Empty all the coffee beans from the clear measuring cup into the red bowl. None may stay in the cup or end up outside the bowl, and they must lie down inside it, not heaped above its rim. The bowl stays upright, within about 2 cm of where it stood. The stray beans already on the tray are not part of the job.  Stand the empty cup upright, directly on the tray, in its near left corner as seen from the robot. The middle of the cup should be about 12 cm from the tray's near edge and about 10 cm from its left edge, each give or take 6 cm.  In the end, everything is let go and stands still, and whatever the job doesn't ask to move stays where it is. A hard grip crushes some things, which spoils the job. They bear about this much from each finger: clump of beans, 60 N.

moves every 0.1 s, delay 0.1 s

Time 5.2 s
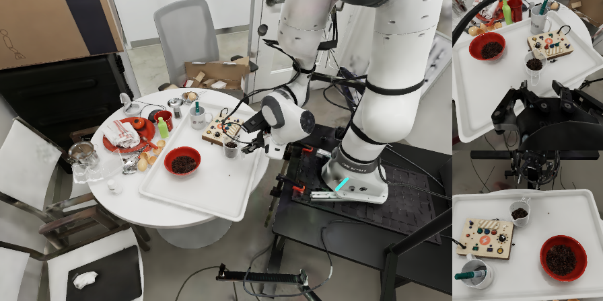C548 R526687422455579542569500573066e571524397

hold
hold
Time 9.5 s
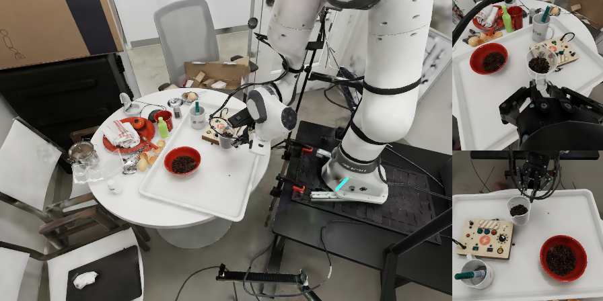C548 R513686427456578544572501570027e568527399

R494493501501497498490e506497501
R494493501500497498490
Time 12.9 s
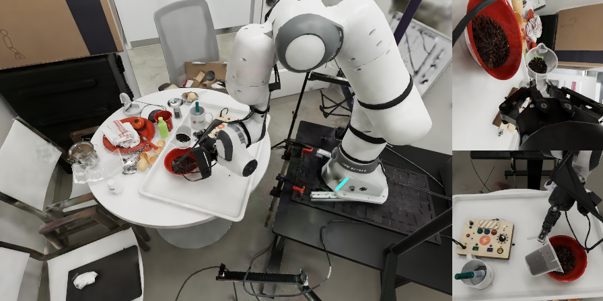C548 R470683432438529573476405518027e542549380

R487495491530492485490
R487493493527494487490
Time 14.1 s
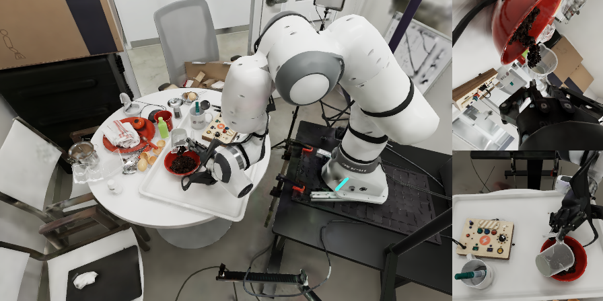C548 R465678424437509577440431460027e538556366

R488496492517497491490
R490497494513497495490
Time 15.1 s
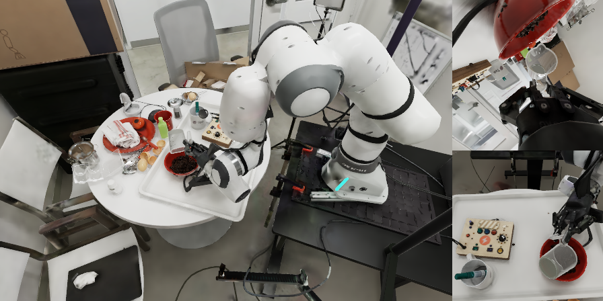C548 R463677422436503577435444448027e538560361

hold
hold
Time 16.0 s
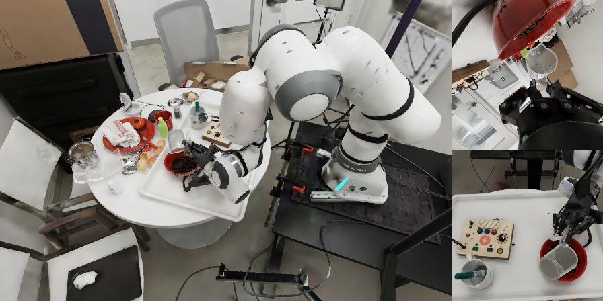C548 R462677422436502577436443448027e537561360

R510500489478515520490
R513500484472518525490
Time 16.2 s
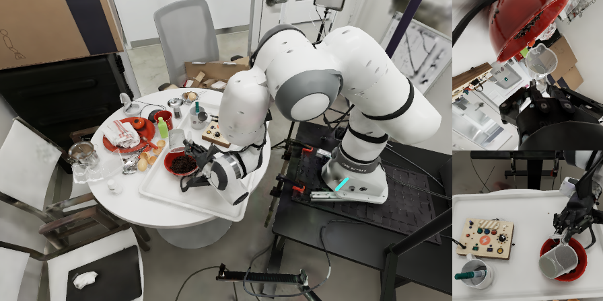C548 R464677421440502580438435455027e537561360

R515499482469520528490
R518499480467522529490
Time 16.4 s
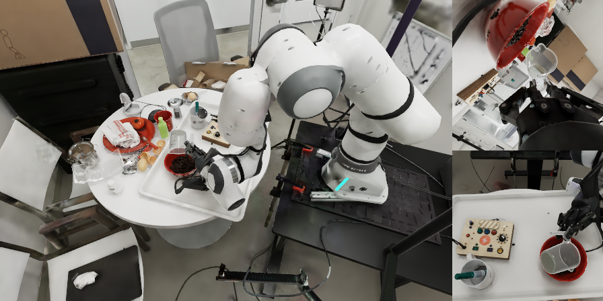C548 R466677418447505584444423470027e538559361

R520500479466522530490
R522501477466522530490
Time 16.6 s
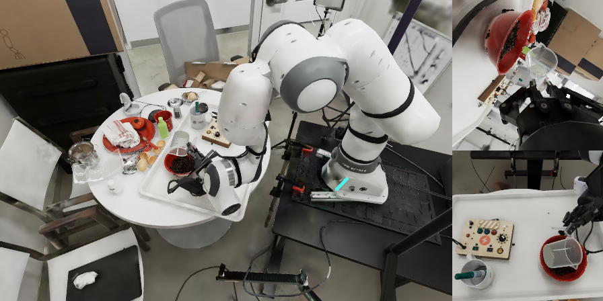C548 R468677416453509588452414483027e538558362

R524501475466522531490
R526501472465523531490
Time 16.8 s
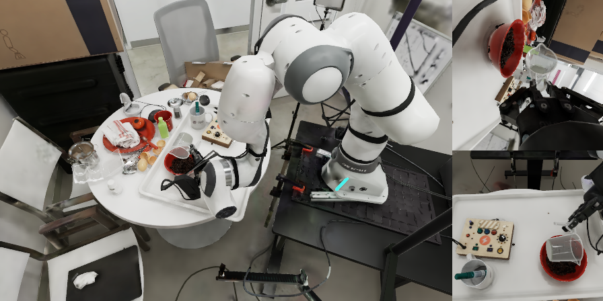C548 R471678411462519591469405507027e540554363

R529501470465522531490
R531500468466522531490
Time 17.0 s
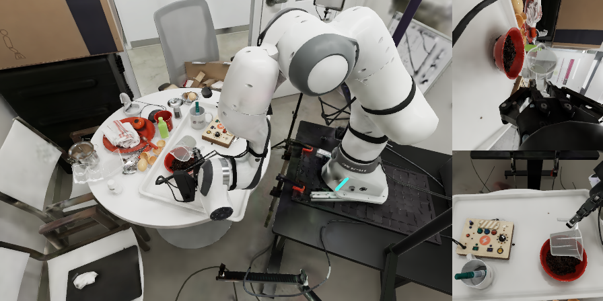C548 R474679407469529591486404526027e542551365

R533499467466522532490
R535499466466522532490
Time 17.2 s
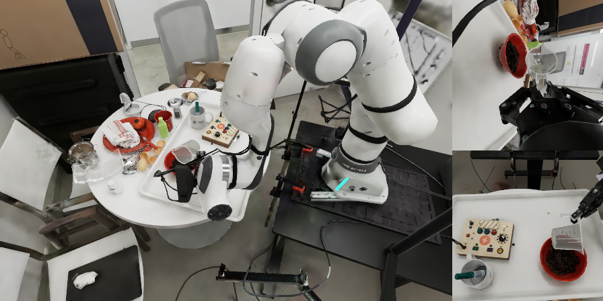C548 R478680402474539588505409542027e544547367

R537498465466522532490
R539498464466523531490e535461510
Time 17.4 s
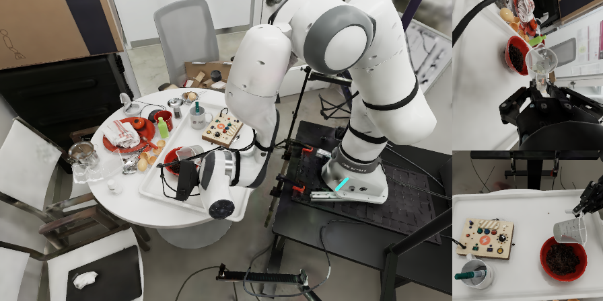C548 R481681397476550583524420555027e547543369

R540498463466523531490e536463509
R540500462467523531490
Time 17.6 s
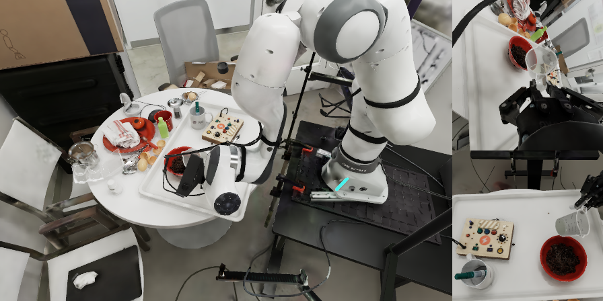C548 R486682391476559577542435563027e550539370

R541502462467523531490
R542509461468522531490
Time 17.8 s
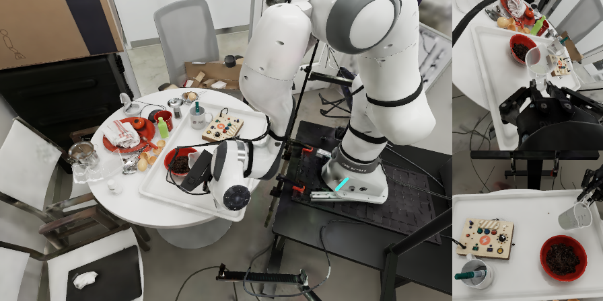C548 R490683387475566571555449566027e553536370

R542516460468521531490
R537527467476516523490
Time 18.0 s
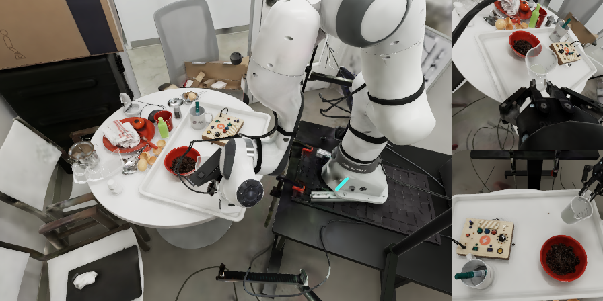C548 R496686379471574561572475564027e556533371

R531536474483511515490
R519536483490506508490
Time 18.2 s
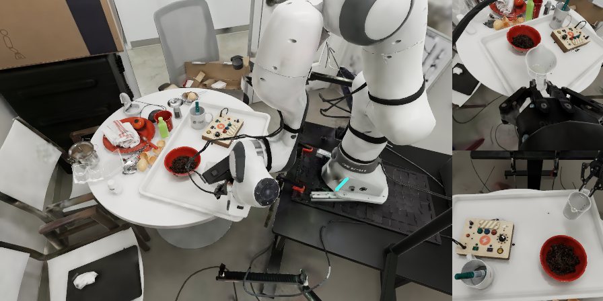C548 R502690375467577555579491560027e556532370

R509537487493503505490
R502529490495501503490
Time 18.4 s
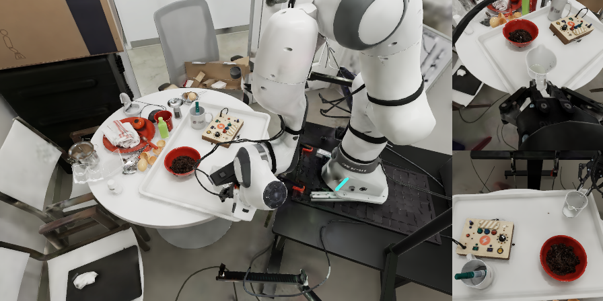C548 R506694373466578553582496558027e554535370

R497521492497500502490
R494514493498499502490
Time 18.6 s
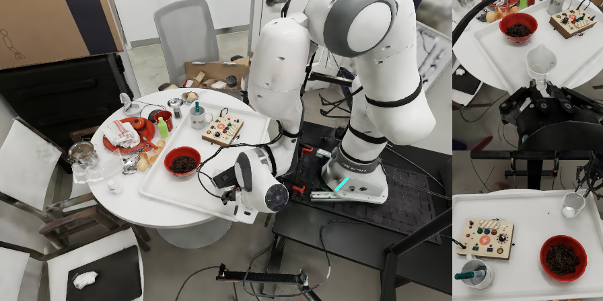C548 R507698373466578552582497557027e552537370

R494509495
R495506495498499502490
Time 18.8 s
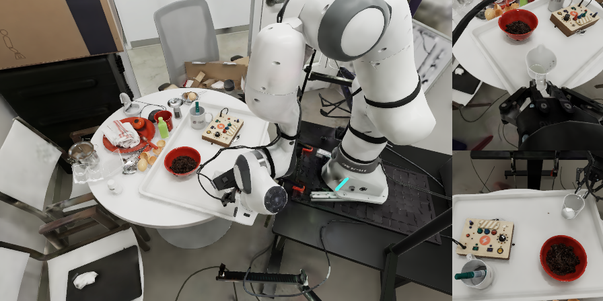C548 R507700372467579552582497557027e550539369

R496504496
R496503496
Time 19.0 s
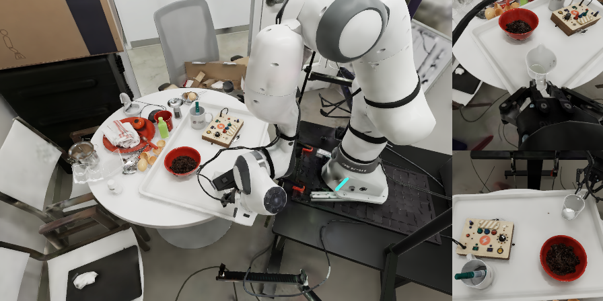C548 R506701372467579552582498557027e550539369

R496503496
R496503496
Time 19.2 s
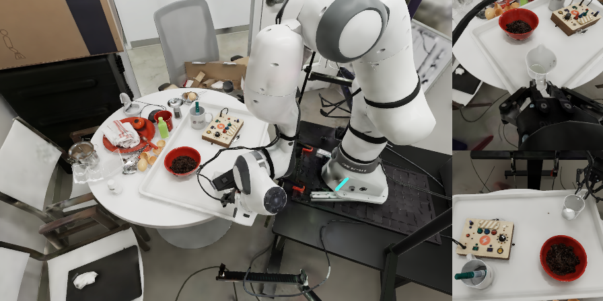C548 R506701372467579552582498557027e550539369

R497503497
R499503497
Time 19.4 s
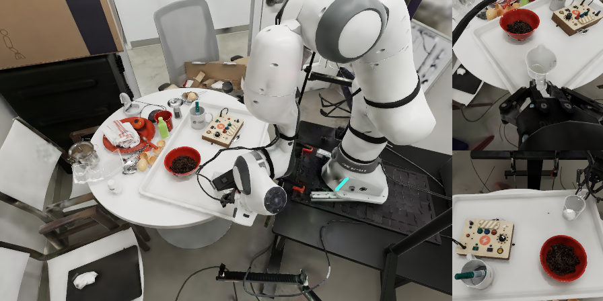C548 R506701372466579551582499557027e549540369

R500502498
R500502498
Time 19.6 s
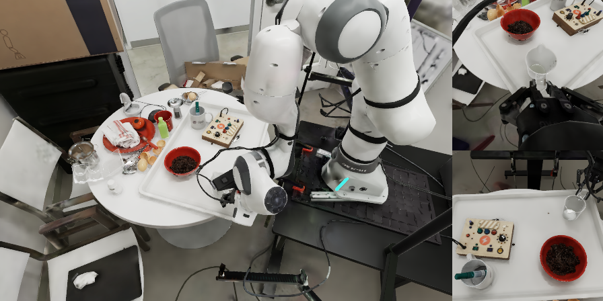C548 R505701372465579551582500557027e549540369

R501502498
R501502498500500500530
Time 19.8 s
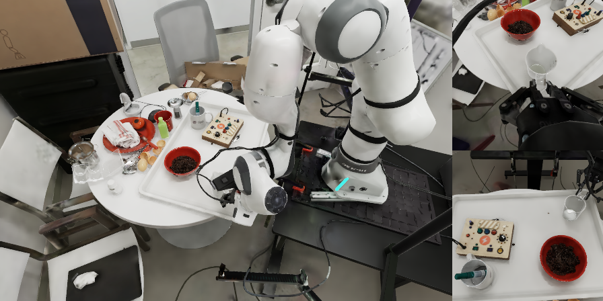C548 R505701372465579551582500557027e549540369

R501502498500500500530
R501502498500500500530
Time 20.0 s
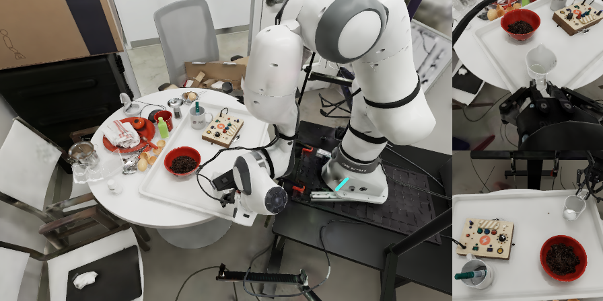C548 R505701371465579551582500557031e549540369

R500501499500500500521
R499498500500500500512
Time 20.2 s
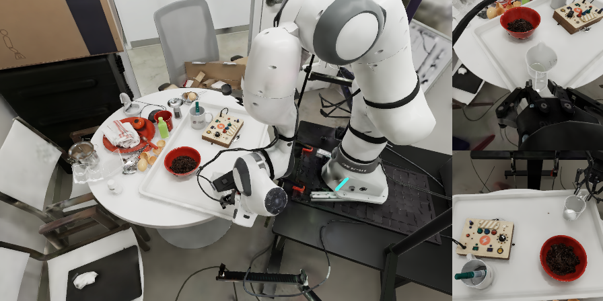C548 R506702371465579551582500557049e549541369

R499496501
R500496501
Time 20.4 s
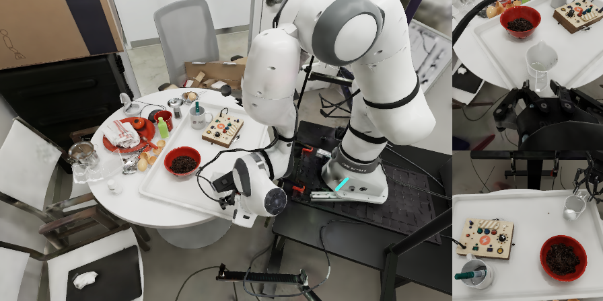C548 R505703371465579550582500557057e548541369

R500496501
R500496501
R500496501
R500496501
R500496501
R501497501
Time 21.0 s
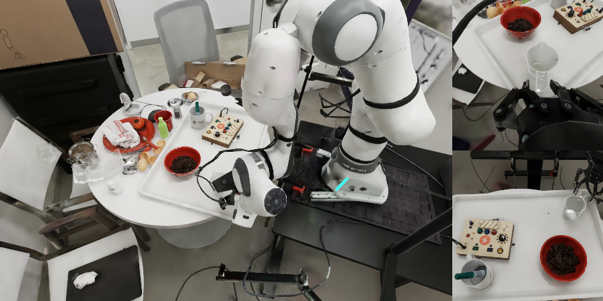C548 R505702371465579550582500557057e548541369

R504492499
R506488496
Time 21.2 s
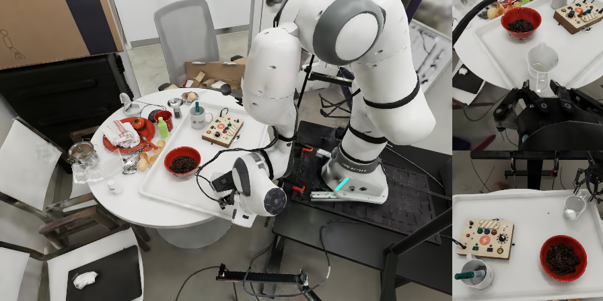C548 R505702371465579550582500557057e549540369

R510477492500500499516
R512467489500500499516
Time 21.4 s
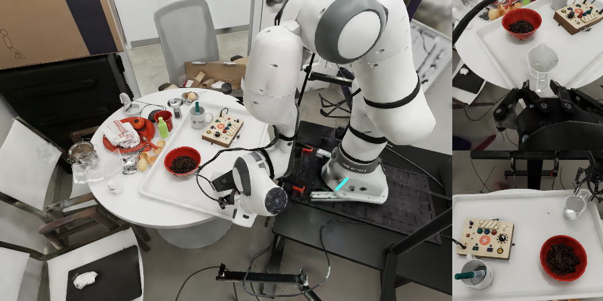C548 R505701370464579550582501557058e550539369

R513455489501500499525
R513446490501500499516
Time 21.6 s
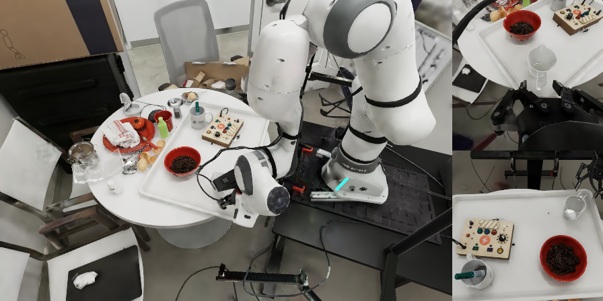C548 R506697368464579550582501557071e553536369

R512446493501499499514
R511449496501499499509
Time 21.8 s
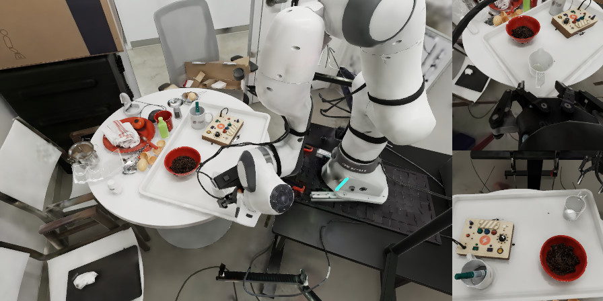C548 R507690366464579550582501557082e558531369

R510459499
R510468501
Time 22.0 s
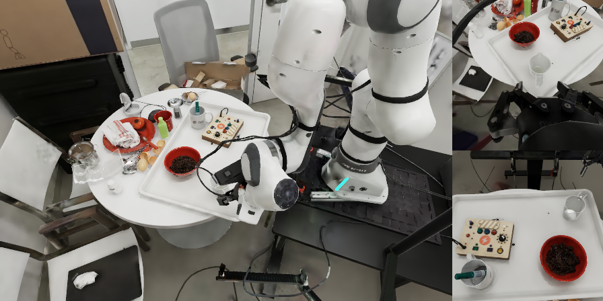C548 R507683365464579550582502557087e565526369

R509481501
R508490501
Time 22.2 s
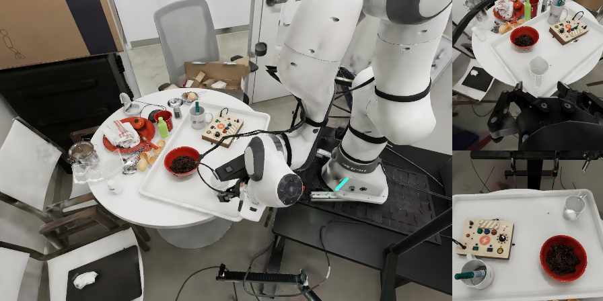C548 R508678365463578550582502558087e569523370

R507497501
R506500501
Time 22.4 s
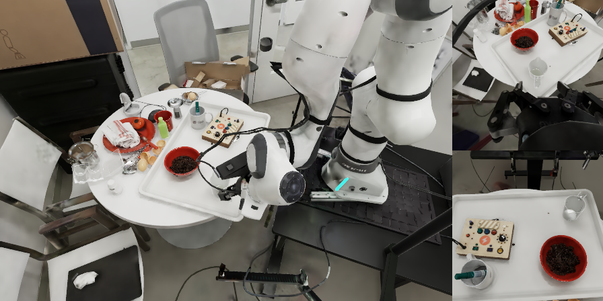C548 R508676365463578550582502558087e571522370

R505500500
R504500500
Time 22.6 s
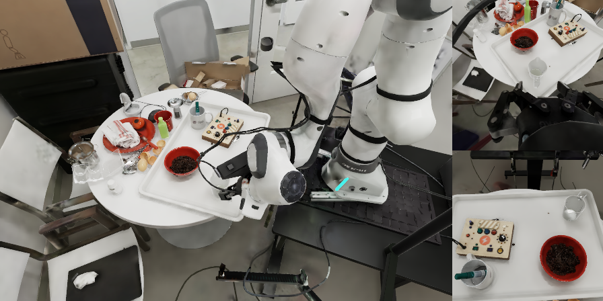C548 R508676366463578550582502558087e572522370

R503500500
hold
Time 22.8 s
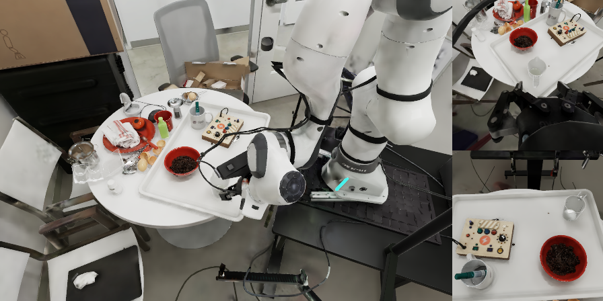C548 R509677366464579550582501558087e572522370

hold
hold
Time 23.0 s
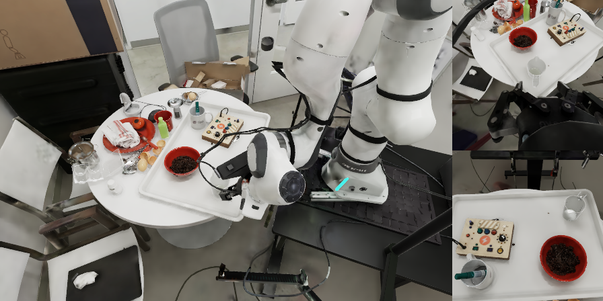C548 R509677366465579550582500558087e572522370

hold
hold
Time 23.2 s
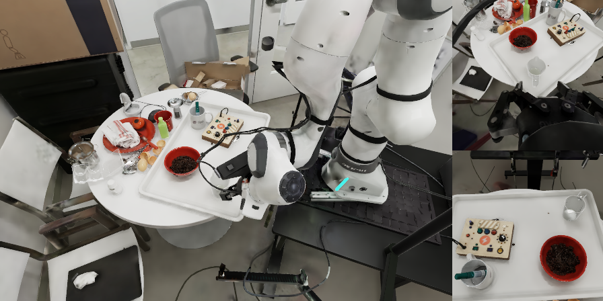C548 R509676366465579550582500558087e572522370

hold
hold
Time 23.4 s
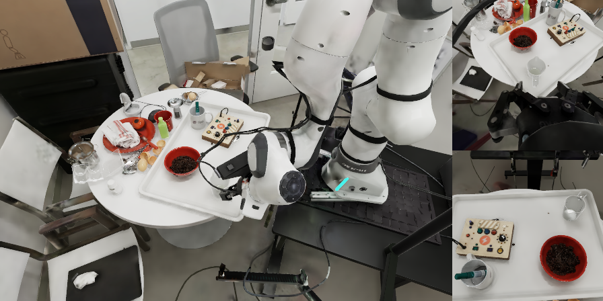C548 R509676366465579550582500558087e572522370

hold
hold
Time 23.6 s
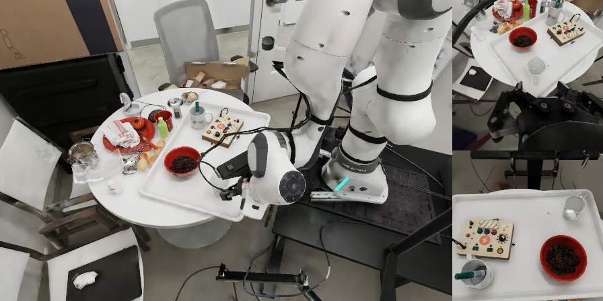C548 R509676366465579550582500558087e572522370

hold
hold
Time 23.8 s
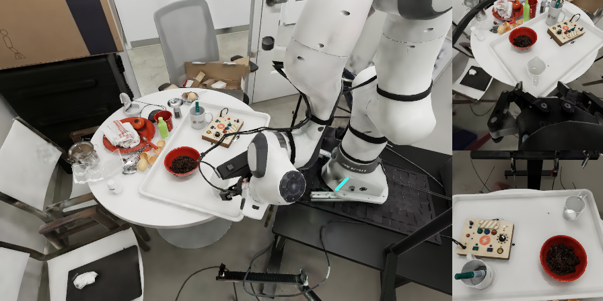C548 R509676366465579550582500558087e572522370

hold
hold
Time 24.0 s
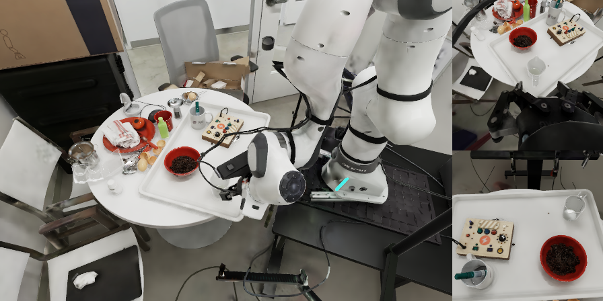C548 R509676366465579550582500558087e572522370

hold
hold
